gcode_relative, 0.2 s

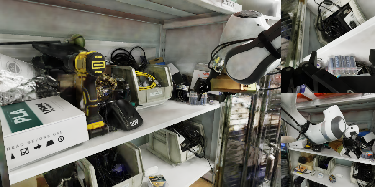R 669 -130 367, 50 -25 -83, 48 88 2, 88. Camera 165 446 536, 87 -45 -20, -46 -89 2

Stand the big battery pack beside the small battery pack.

G91 G1 X19.8 Y-4.2 Z10.8 A0.0 B0.0 C-2.7 S87.8
